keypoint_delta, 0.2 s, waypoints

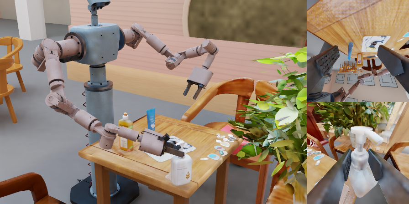R 121 704 1289, 94 32 -9, -10 -1 -100, 32. L 230 670 1958, -48 80 -36, 59 -1 -81, 82. Camera 888, 0 34 94, 100 0 0

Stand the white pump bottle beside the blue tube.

R498498514499500480501500514 L500500500502501496497500504
